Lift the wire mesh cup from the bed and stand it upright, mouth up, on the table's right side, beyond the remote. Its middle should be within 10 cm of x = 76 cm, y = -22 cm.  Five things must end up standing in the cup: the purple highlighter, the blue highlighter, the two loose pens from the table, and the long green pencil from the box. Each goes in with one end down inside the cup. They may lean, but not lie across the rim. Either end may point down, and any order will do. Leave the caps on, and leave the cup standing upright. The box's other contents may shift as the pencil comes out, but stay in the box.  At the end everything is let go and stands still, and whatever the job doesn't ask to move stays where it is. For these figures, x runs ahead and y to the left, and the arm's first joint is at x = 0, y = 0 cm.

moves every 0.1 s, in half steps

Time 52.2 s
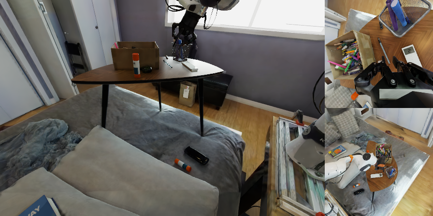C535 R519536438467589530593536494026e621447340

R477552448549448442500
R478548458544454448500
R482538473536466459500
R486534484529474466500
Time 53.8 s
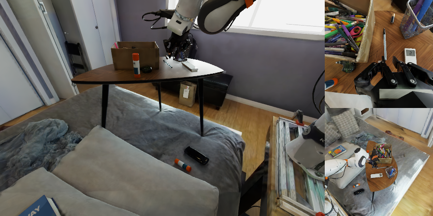C535 R514545430486586548596499529026e616448339

hold
hold
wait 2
R499516504
R499534510500496500500
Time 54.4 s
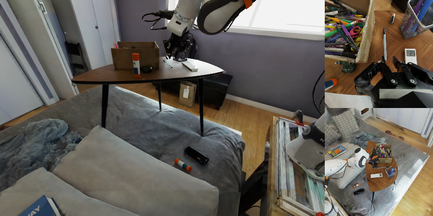C535 R514546430486586548596499530026e616448340

R496552514
R492562517497494504500
R488558516497496506500
R486550514499496506500
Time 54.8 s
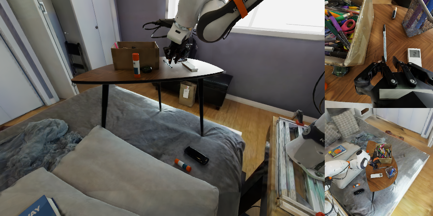C535 R515554432487587548595498531026e614450344

R486536512499496506500
R484526510501498506500
R485516506501498506500
R487510504501498506500
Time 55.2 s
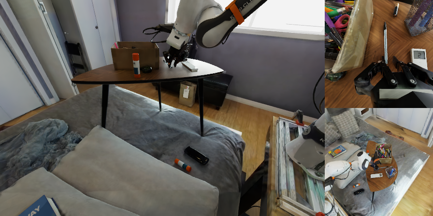C535 R514558433487587548595497531026e612452346

R488508502499498506500
R488508502499498506500
R490508501499498506474
R490508501499498506474
